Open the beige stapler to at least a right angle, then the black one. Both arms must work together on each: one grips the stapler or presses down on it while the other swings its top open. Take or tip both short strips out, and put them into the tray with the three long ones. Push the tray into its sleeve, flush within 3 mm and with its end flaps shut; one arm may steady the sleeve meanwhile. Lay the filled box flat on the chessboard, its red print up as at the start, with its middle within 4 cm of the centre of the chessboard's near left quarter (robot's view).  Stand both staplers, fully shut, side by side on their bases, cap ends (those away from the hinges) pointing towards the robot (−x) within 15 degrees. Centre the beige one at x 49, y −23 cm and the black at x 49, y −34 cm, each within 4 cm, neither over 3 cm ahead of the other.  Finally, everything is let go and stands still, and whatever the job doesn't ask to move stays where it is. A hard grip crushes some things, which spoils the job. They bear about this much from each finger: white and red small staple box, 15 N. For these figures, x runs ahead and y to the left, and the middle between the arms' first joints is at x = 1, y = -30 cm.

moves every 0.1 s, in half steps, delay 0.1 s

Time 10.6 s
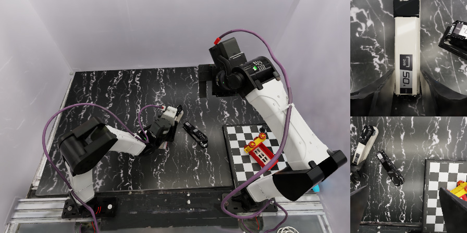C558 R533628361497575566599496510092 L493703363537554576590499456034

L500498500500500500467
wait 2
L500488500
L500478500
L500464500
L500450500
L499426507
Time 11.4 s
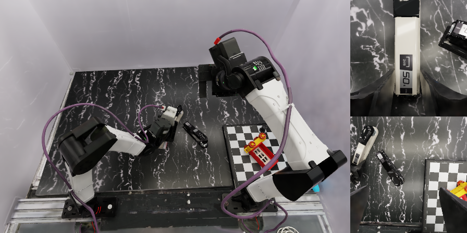C558 R533628361497575566599496510092 L493703362537555575590500456034

L501404514503502497490
L501404538505518494490
L502408559509534489490
L504418572512546486490
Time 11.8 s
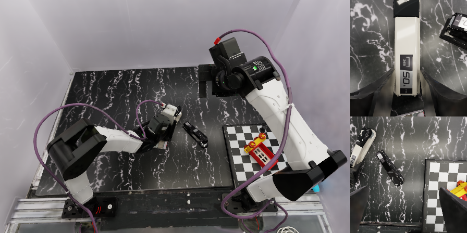C558 R533628361497575566599496510092 L490698363539561569587500451034

L509428569513554485490
L524430558515562486490
L535434551516568485490
L538440548516572485490
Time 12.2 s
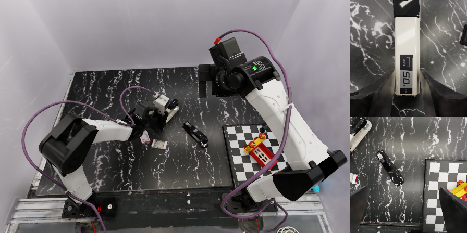C558 R533628361497575566599496510092 L484695372553561559576498435034

L530452547513572485490
L527460542510572488490
L523462541510570488490
L523462538510572488490
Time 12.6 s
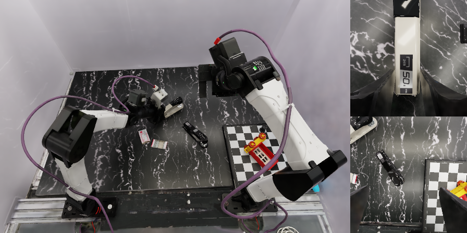C558 R533628361497575566599496510092 L482695380569559542555495417034

L521464534510572488490
L519468530509574487490
L515472526508574488490
L509480529505570488490
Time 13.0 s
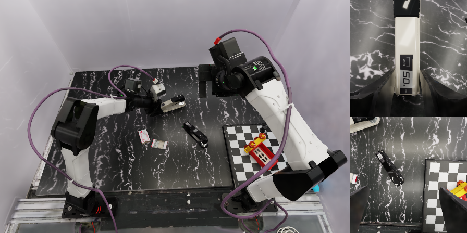C558 R533628361497575566599496510092 L481695389579558523530497405034

L503486527502566489490
L506486508500552487490
L509496484496536486490
L513502466493524486490
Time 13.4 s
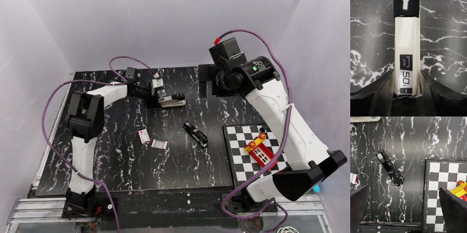C558 R533628361497575566599496510092 L478698397581558507509499400034

L522494471495518485490
L525496477496516483490
L525500480495514485490
L525500480496512483490
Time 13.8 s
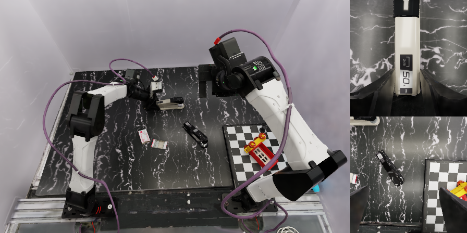C558 R533628361497575566599496510092 L478701395581559504506498400034

L524498481496510483490
L523498483496510486490
L521502481496510486490
L520506483495508488490
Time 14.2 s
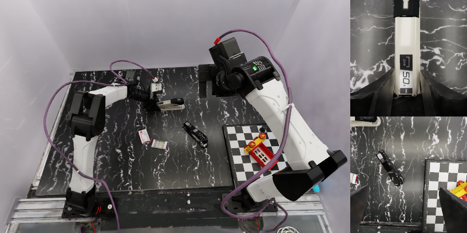C558 R533628361497575566599496510092 L479702395582557503505499400034

L518508482494508489490
L517506480494508489490
L517504480492508491490
L515504479492506491490
